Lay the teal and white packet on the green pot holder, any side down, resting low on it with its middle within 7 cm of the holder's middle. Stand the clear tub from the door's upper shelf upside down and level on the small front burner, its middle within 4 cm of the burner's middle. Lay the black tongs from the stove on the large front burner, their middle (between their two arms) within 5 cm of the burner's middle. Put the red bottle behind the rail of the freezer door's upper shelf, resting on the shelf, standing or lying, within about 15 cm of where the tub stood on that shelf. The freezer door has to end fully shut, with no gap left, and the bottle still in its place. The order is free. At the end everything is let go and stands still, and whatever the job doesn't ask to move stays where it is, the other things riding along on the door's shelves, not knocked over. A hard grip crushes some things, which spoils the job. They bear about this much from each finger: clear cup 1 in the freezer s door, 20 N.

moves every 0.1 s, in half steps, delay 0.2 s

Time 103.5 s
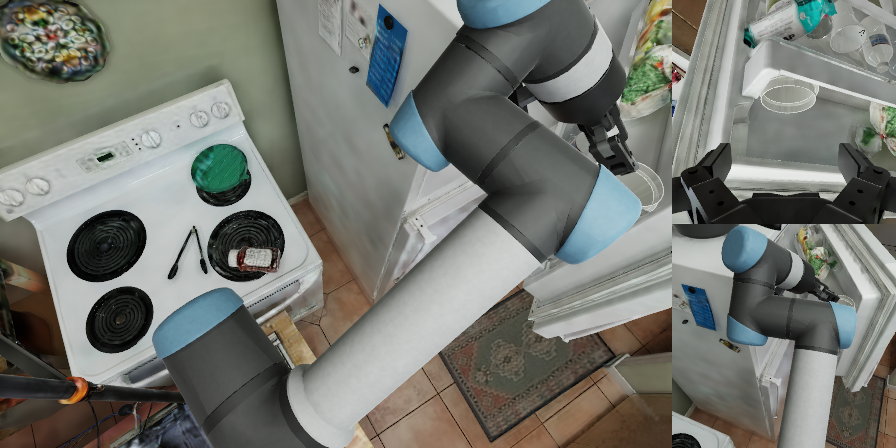C565 R593595322577564495507500600085

R501504503
R501504503
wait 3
R511510505500502500492
R524520511500506500492
R551540526499510502472
R569554536501514503479
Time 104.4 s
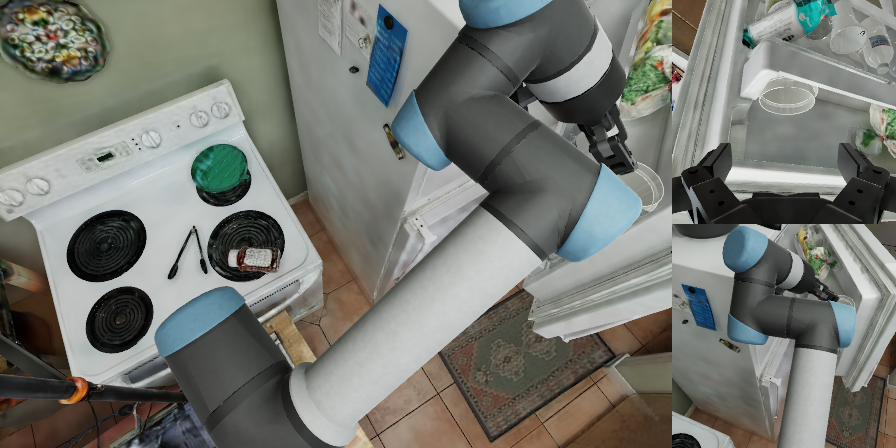C565 R594597322576565495507500600081

R581564542501516504461
R582564540501516504476
R571560528499512502472
R560556516499510502487
R546554501500506500492
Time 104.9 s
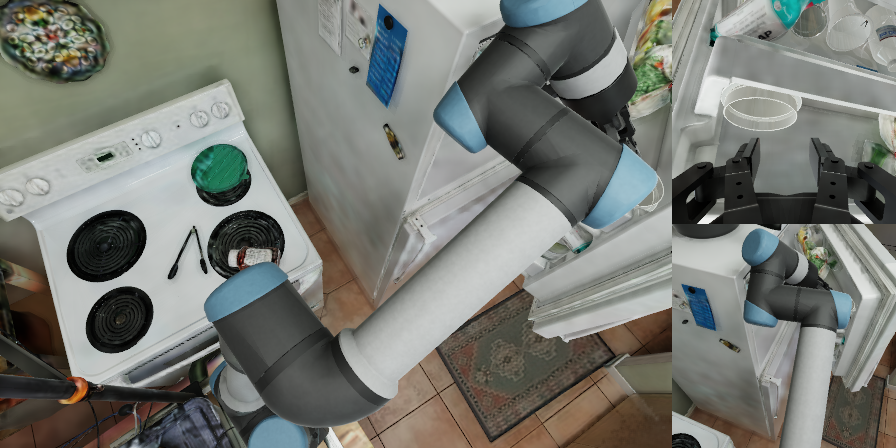C565 R609609331574567487517500599039

R543554496
R532546491
R526534489
R513518491
R507506492
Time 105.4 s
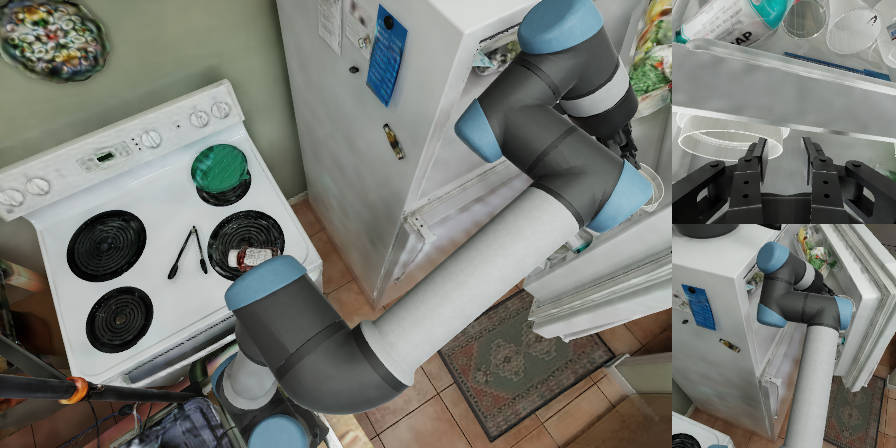C565 R618621332573567485520500598028

R500496494
R500496494
R500496494
R501498496
hold
hold
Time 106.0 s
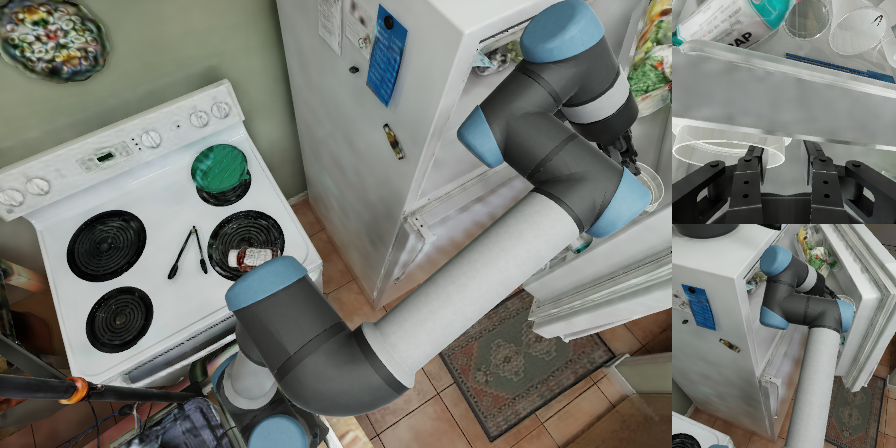C565 R620622332573567485520500598028

hold
R500498500500500500472
R500498500500500500472
R500498500500500500473
R500500500500500500489
R500498500500500500493
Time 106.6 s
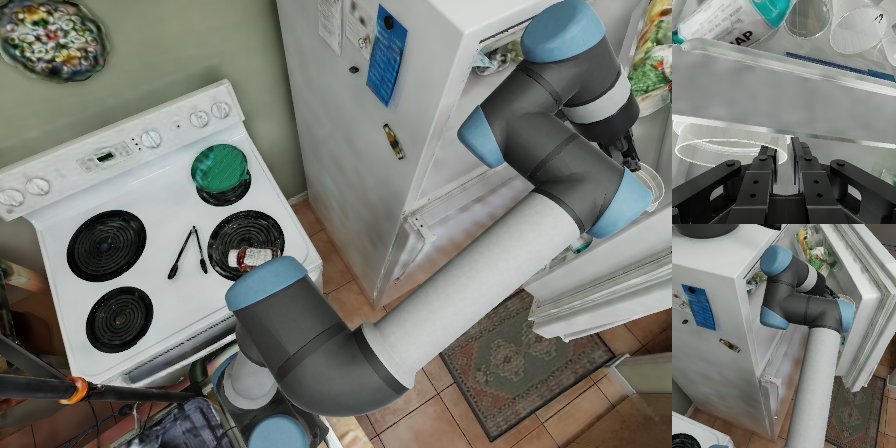C565 R620622331573567485520500598009

R500498500500500500493
R497486503500498500493
R495476509500496500493
R491454514500490500493
R490442520499486502493
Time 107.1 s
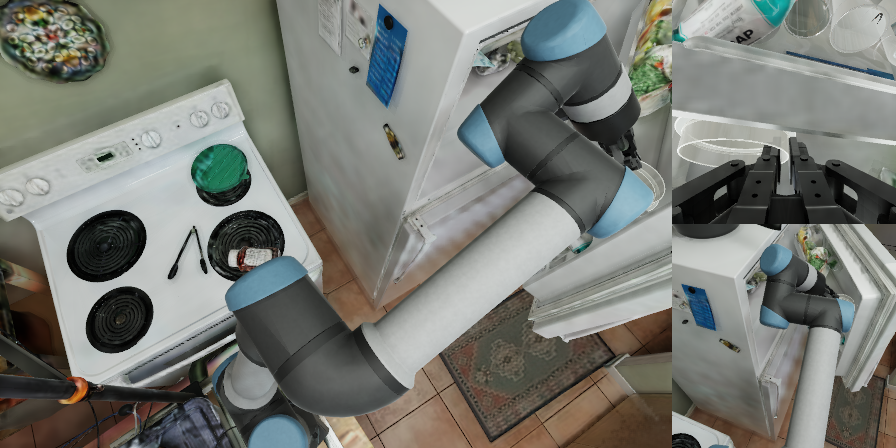C565 R619620331573567485520500598007

R490434520499482502493
R492436519500480500493
R493448515500482500493
R495456511500484500493
R479476514499484502493
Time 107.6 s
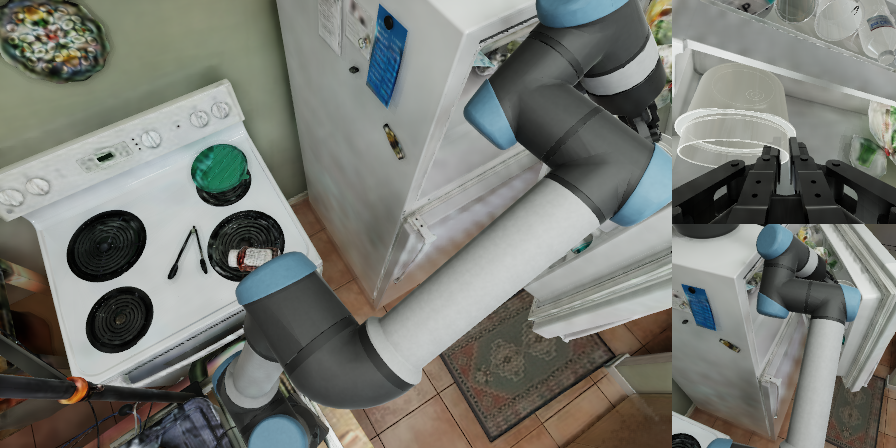C565 R617607335574567494508500600007

R462488520500480500493
R434496530500474500493
R417494537500470500493
R395494535498464499493
R386496530500460500493
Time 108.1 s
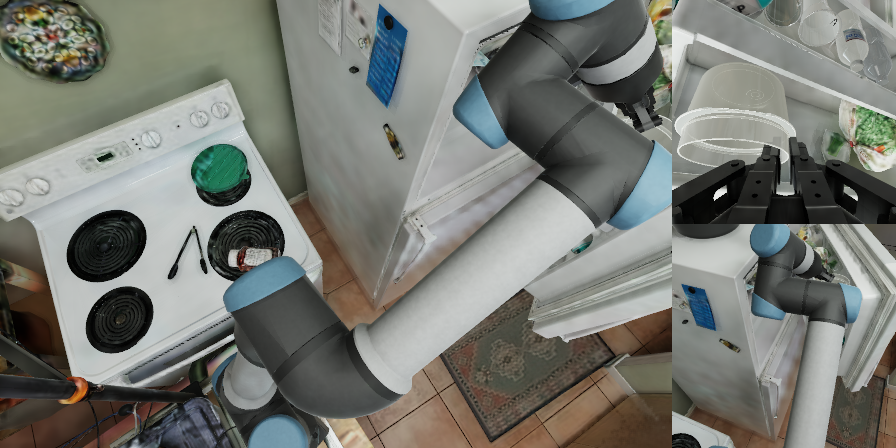C565 R610602338574567506493499600007

R370498500500454500493
R362500478500450500493
R356512458501452503493
R359522456502454507493
R369548470507468519493
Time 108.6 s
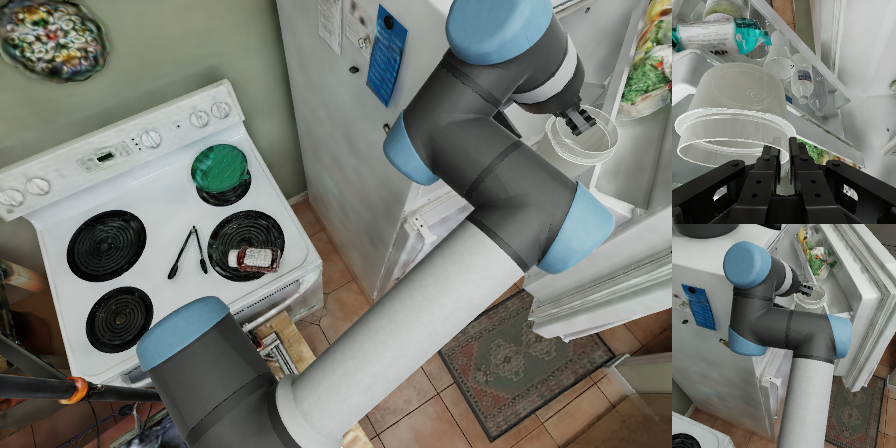C565 R583602340568567529461500592007

R379564486506478527493
R383586500507490538493
R380594503506492542493
R374600507507496544493
R374598507507498544493
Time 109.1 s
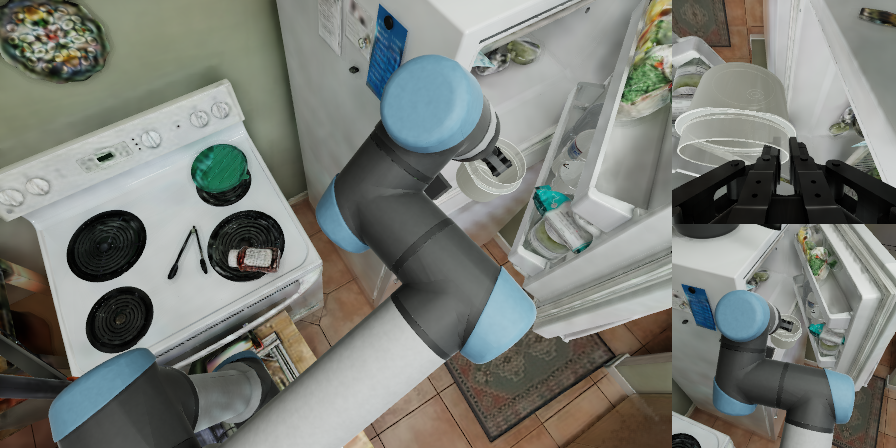C565 R552617335544577546444484582007

R372598509505498545493
R374598507503498545493
R373598511500500546493
R373598511501502544493
R374598514499502546493
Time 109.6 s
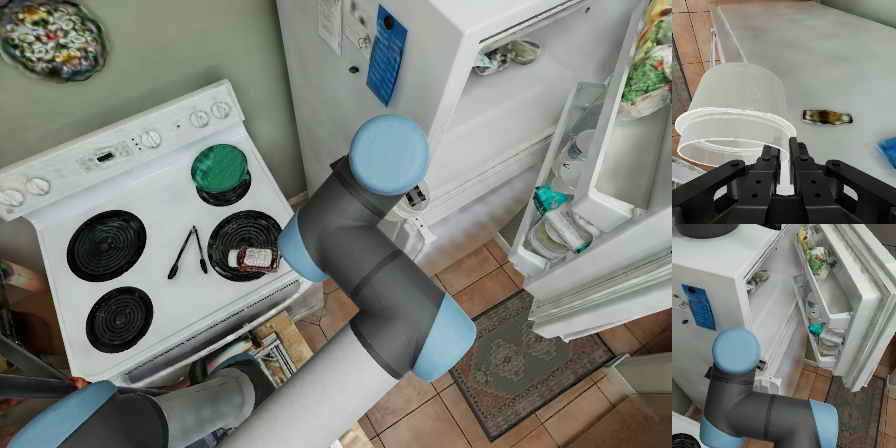C565 R524639336515586549453462580007

R374600514497502543493
R376600516493504544493
R376602516491504541493
R378600515488504540493
R377602512486504538493
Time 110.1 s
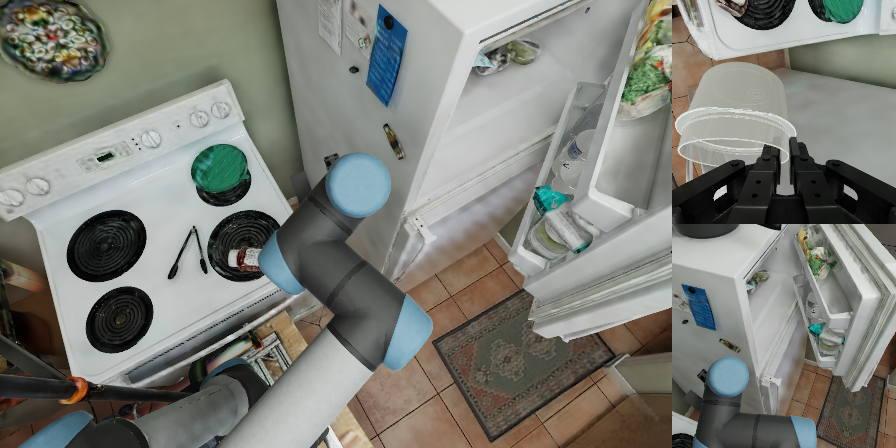C565 R500659339489588547469452582007

R376600510484504537493
R376602508483504535493
R378600502480504531493
R377602498478504531493
R376600489477504528493
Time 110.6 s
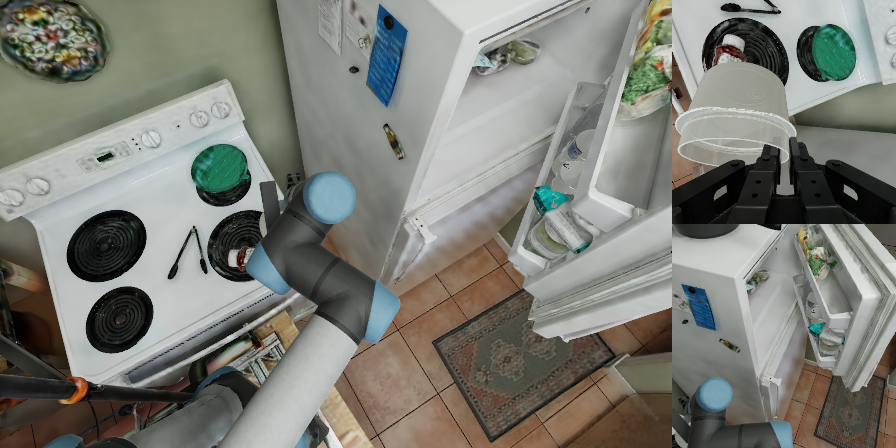C565 R473681342466586538486455588007

R376600483475504526493
R376598474474504523493
R378598469472504523493
R381596459471502520493
R381594453471502518493
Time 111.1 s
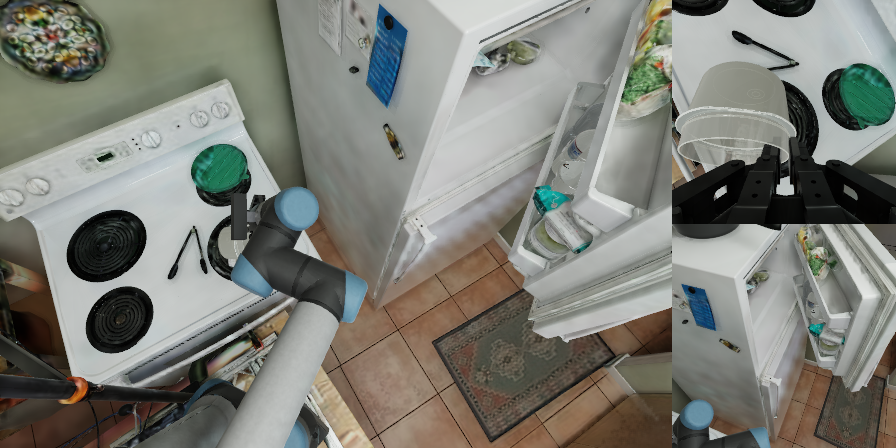C565 R446703338450583524498470596007

R393586448472502515493
R401578447473502513493
R420564452476500509493
R431554458481500507493
R451538468488500505493
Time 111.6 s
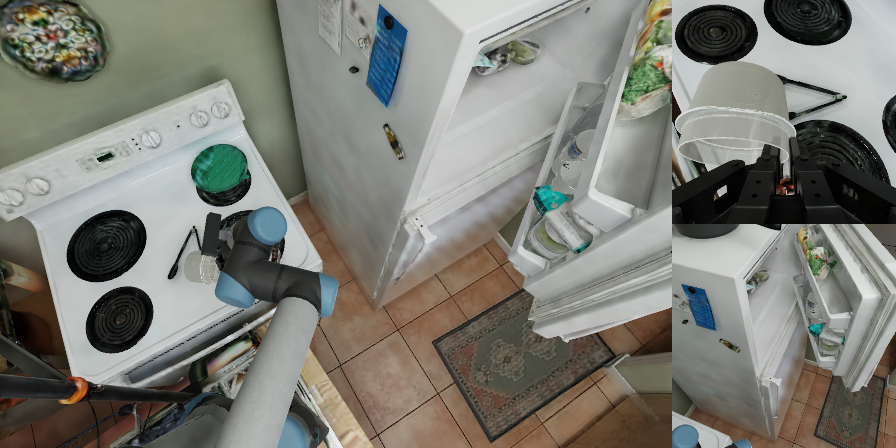C565 R420723327439579507502493600007

R464528474491500503493
R481516486495500503493
R490510493
R497504497
R496502499
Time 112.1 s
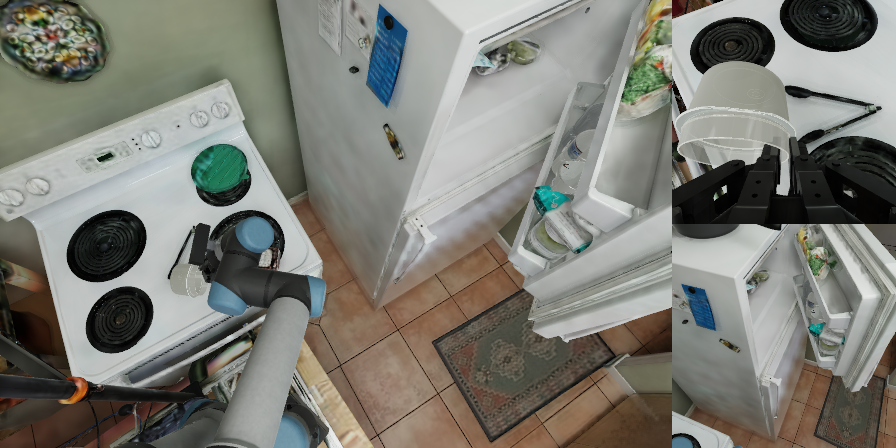C565 R414728323437578502503499600007

R497502497
R496502499
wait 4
R495516496
R490532493
R479568485
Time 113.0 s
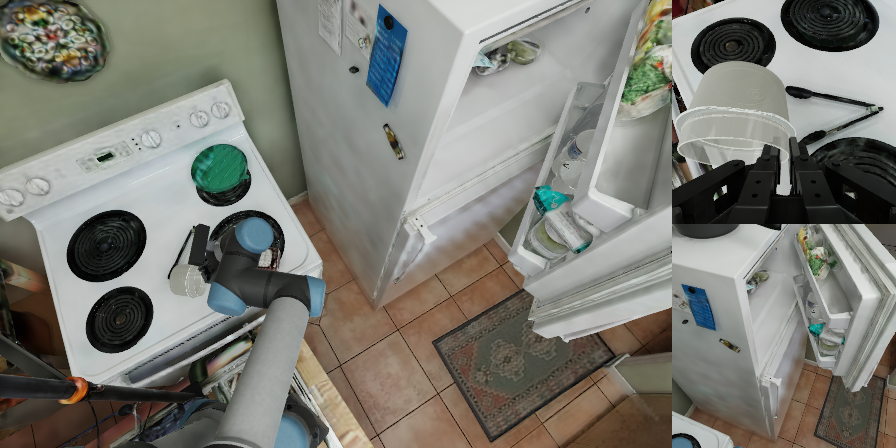C565 R413729322437578502503500600007

R470590480498498499493
R469604478
R472598481
R483584486500498500493
R488574490
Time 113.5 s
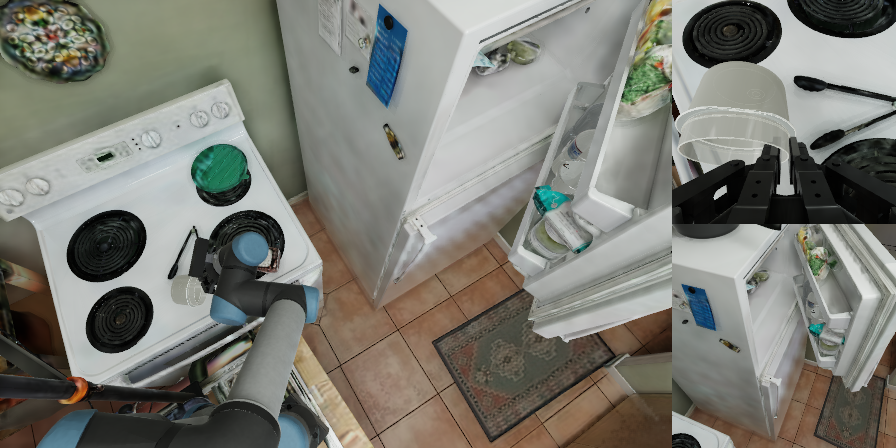C565 R408745319437578501502500600007

R495556494
R497546495
R499524496
R499512496
R499502497
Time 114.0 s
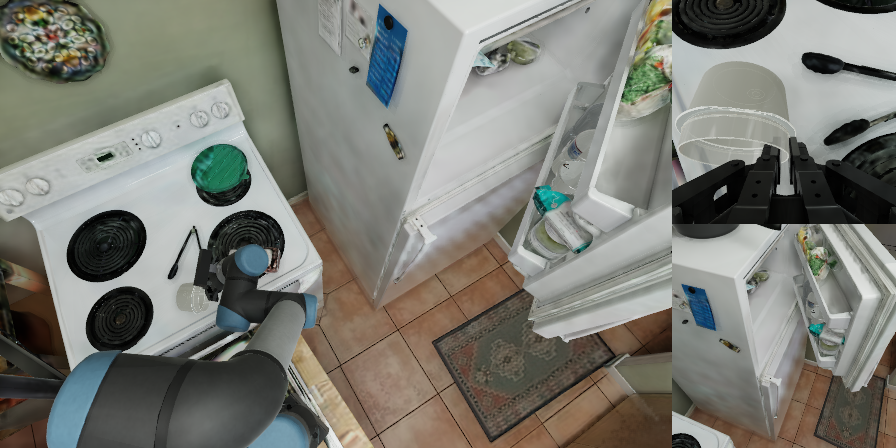C565 R406759318437578501501499600007

hold
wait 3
R501502498498500499533
R503500499498500499533
R503500499500500500533
R501498503500500500521
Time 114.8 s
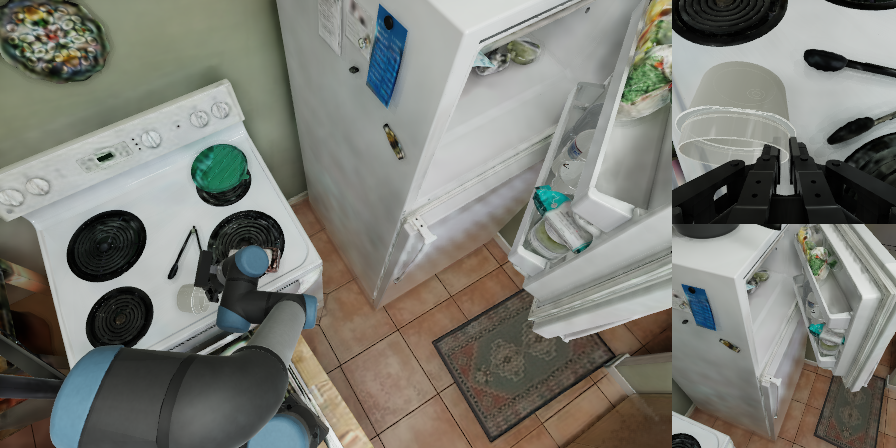C565 R406759318437578500501500600013

R518492501500500500509
R535486502
R546472501501500490500
R544462501500500479500
R531442501500500458512
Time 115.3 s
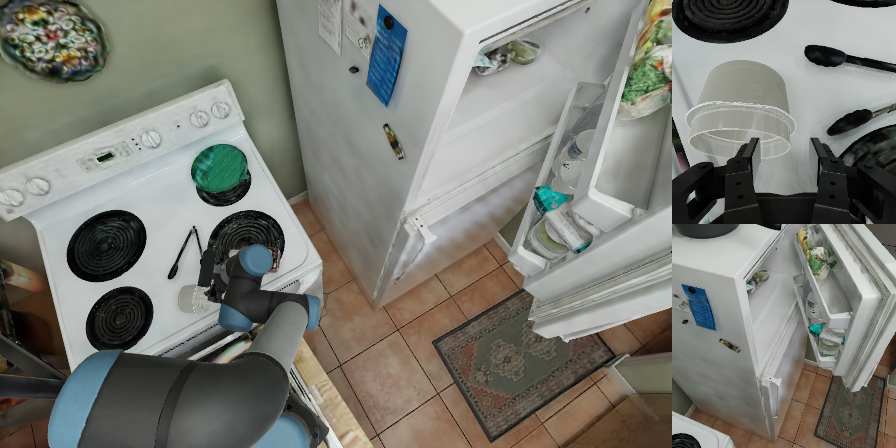C565 R410758317438578500501501600040

R520432502500500446512
R493430496500498431522
R474440488500498425511
R438466477500498425519
R417486470501500429510
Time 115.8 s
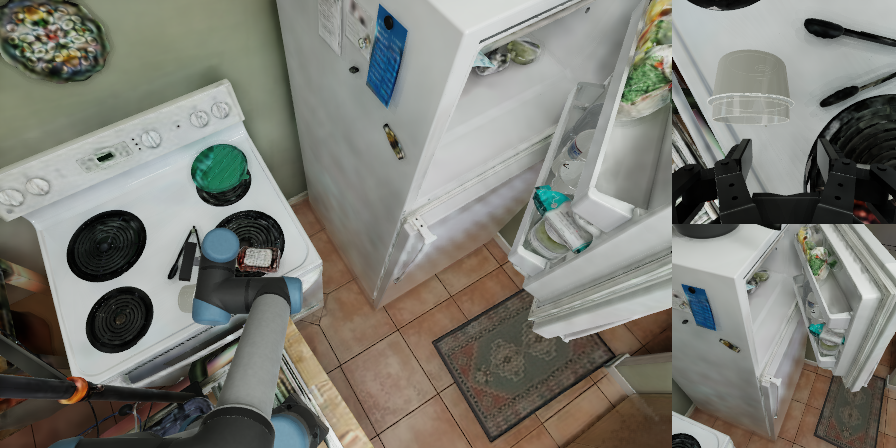C565 R414746317471596499501501600058

R409504468500500439515
R415506470501500448507
R432508477500500458510
R441506480500500465505
R460504486499500475506
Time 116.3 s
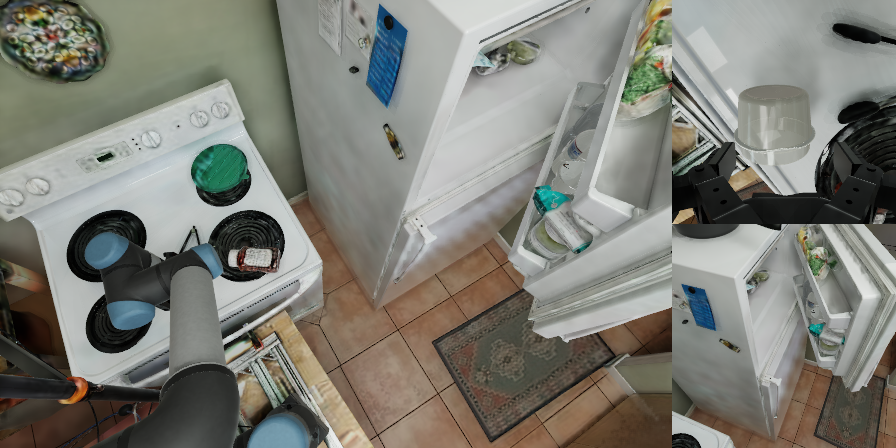C565 R397744311520598499501501600079

R470504489500498481500
R485502495500500492500
R492500498
hold
hold
